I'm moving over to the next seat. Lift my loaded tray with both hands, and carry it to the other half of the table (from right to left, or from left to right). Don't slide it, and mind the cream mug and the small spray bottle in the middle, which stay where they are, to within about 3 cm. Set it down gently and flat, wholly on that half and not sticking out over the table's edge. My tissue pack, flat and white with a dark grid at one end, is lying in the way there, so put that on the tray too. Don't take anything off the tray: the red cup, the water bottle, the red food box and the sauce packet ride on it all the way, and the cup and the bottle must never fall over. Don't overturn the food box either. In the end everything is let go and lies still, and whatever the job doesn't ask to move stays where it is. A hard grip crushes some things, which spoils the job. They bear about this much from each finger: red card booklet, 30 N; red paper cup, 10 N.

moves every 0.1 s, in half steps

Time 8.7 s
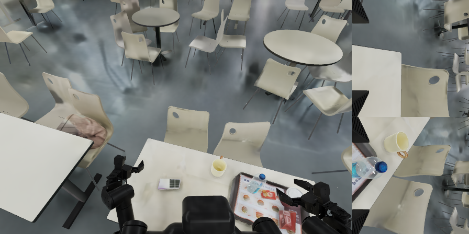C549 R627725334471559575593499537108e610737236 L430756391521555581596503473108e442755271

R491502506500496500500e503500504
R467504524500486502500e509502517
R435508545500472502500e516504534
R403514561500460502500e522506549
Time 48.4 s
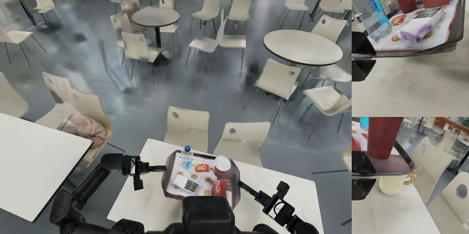C549 R584752345455552572562576484010e617714215 L478752370577558526437577515010e388698293

R465496512 L466498506500498500490
R465496512 L469496507
R465496512502496500491 L469498507
R467496511 L471498507500498500490
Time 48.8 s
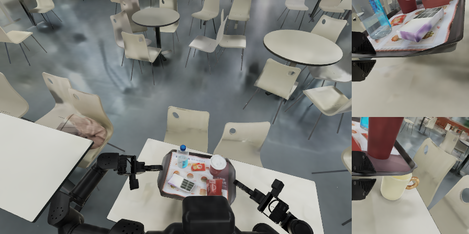C549 R579752347454552572563576484010e618716218 L473752371577558526437577514010e388697293

R467496511 L471498507
R465496512 L469498507
R465496512 L467496508500498500490
R465496512502496502491 L469496507
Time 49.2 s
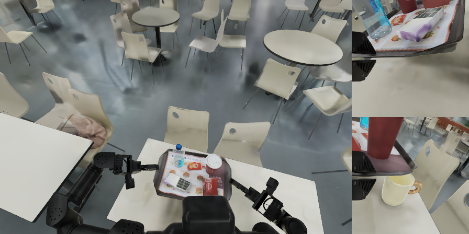C549 R573752349454552572563576485010e618719221 L467752372577558527437577513010e387696292

R465496512 L469498507
R467496511 L471498507500498500490
R467494511 L470496505
R467494511500496500491 L469496507
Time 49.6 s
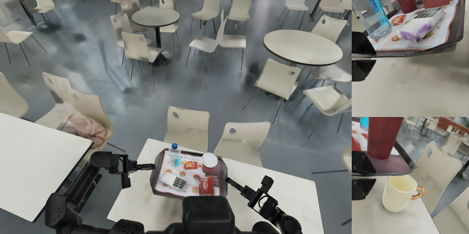C549 R567752351453552571563577486010e618722224 L461752373576558527437577513010e387695291

R465494512 L469496507500498500490
R467496511 L469498507
R465496512 L469498507
R467494511 L471496507500498500490
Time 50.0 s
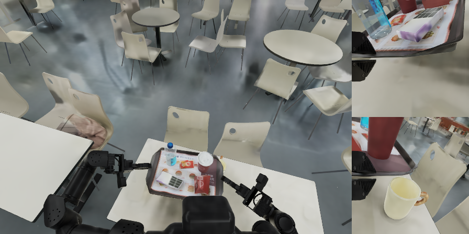C549 R562752353452552570563576486010e619725228 L455752374576559528437576512010e387694292

R469494511502496500491 L471496507
R467494511 L471496507500498500490
R467496511 L469496507
R467496511 L469498507502498500490
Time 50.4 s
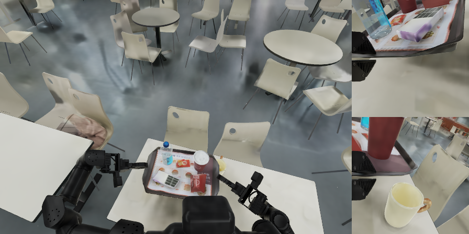C549 R557752355451552570563576487010e619728232 L450752375576559529436576512010e387694292

R467496511 L471498507
R467494511502498502491 L471496507
R467494511 L471496507500498500490
R470496513502498502491 L471496507
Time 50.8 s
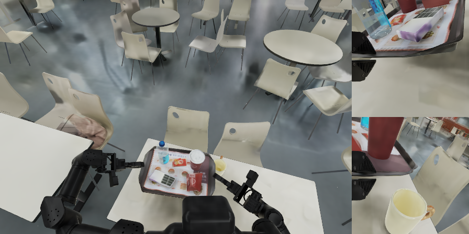C549 R551752358451552570563576488010e617732237 L444752377575558530436576512010e387694292

R468496513 L471498507500496500490
R468496513500498500491 L471498507
R467496511 L471496507
R469494511 L473496507
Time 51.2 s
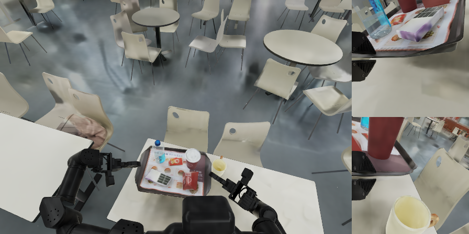C549 R545752360450552569564576488010e615736242 L438752378575559531436576511010e387693293

R477508508 L481508505
R485520507 L488520504
R490528504500498502491 L494528501
R490528502 L494528499
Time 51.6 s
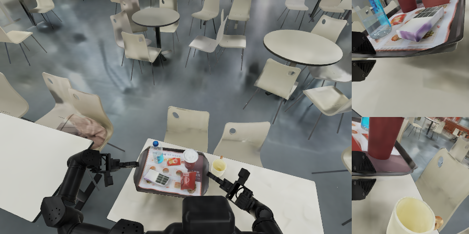C549 R543755361450552569564576489010e613738243 L436756379575559531436576511010e388694293

R490528502 L494530499
R492526501 L496526499
R494526501 L498526498
R494528499 L498528498
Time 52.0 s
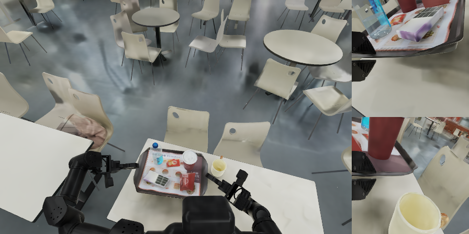C549 R542761362449552569564577489010e612738242 L435761379575559531436576511010e388696294

R496530499 L497532496
R496532499 L499532496
R496532499 L500532498
R496530499 L500530498
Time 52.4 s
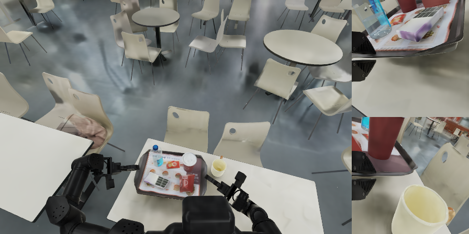C549 R541767362449552569563577489010e611739240 L434767379575559531436576511010e389698294

R496528499 L500530498
R496528499 L500530498
R496530499 L499530496
R496528499 L499530496
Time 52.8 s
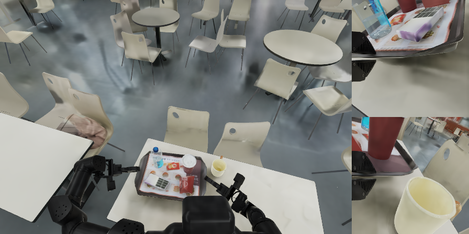C549 R541772362449552569564576489010e609739240 L434773379575559531436576511010e389700295

R496526499 L500528498
R496524499 L500524498
R496520499 L500520498
R496518499 L500518498
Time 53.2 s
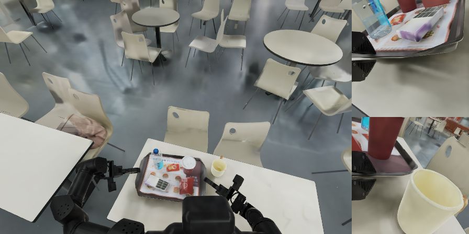C549 R541777362449552569563577489010e608739239 L434777379575559531436576511010e390701295

R496516501 L500518498
R496516501 L500516498
R498514500 L500514498
R498512500 L502512498
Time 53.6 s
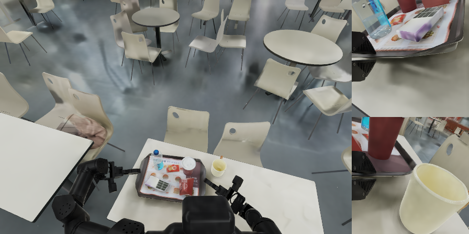C549 R541780362449552569563577489010e608739239 L434780379575559531436576511010e391702296

R498510500 L500512498
R496510501 L500512498
R496508501 L500512498
R496508501 L500510498
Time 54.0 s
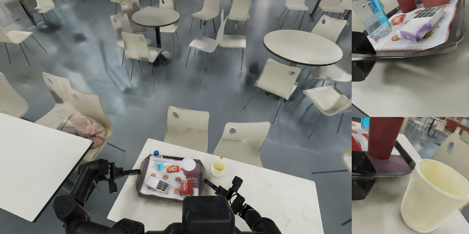C549 R541782361449552569563576489010e608740239 L434782379575559531436576511010e391703296

R496506501 L500508500
R496506501 L500508500
R496504501 L500506500
R496504501 L500506498
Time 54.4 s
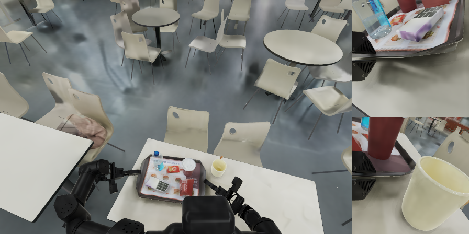C549 R541783361449552569563577489010e607740239 L434784379575559531436576511010e392704297

R496504501 L500506498
R496504501 L500506498
R496504501 L500506500
R496504501 L500506500
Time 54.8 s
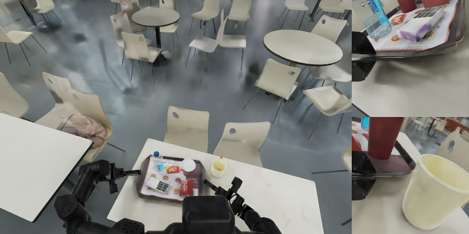C549 R541784361449552569563577489010e607740239 L434785379575559531436576511010e392704297

R496502501 L500506500
R496502501 L500504498
R496504501 L500506498
R496504501 L500506498
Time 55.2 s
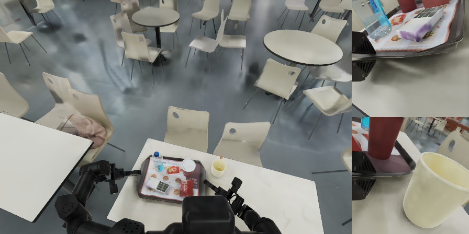C549 R541785361449552569563576489010e607740238 L434786379575559531436576511010e392705297

R496504501 L500506500
R496500501
R496500501
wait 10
R496500501500500500515 L500500500500498500514
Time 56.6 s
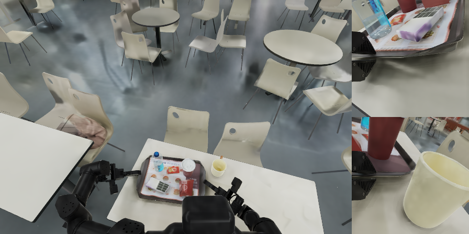C549 R541786362449552569563577489010e607740239 L434786379575559531436576511011e392705297

R498500500500500500515 L500500500500498500514
R498500500500500500513 L500498498500500500512
R504502499500500498505 L492502499498500502505
R504502499 L490504500
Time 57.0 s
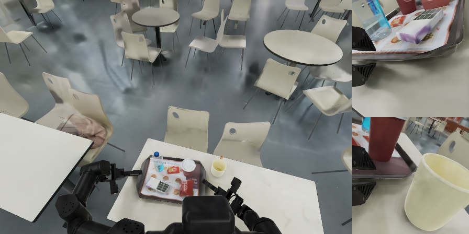C549 R540785361449551569563577490023e606740239 L435786379575558531437577511022e392705297

R504502501 L494502501
R504502501 L496504499
R504502501 L496502499
R506500497 L493498497
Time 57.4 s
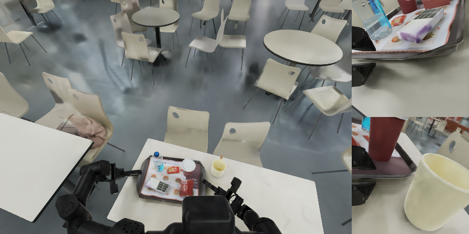C549 R540785361449552569563577490023e607740238 L435786379575558531436576510023e392705297

R509496492 L489494496
R512490484 L483488493
R513486482 L482484491
R513482480 L480480491
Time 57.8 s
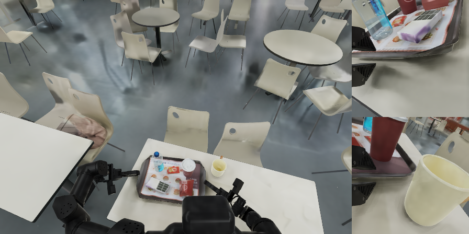C549 R543783359449552569564576490023e608738236 L431784377575559531436576510023e391703296

R513480482 L483476493
R513482482 L483476495
R513480484 L485476496
R511480482 L485474496
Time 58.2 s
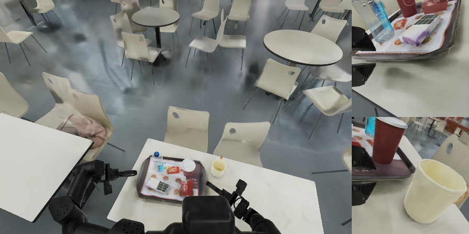C549 R545779356449552569563577490023e611735233 L428779376575559531436576510023e389701294

R512478484 L485472496
R508486488 L489480498
R505494495 L496492501
hold
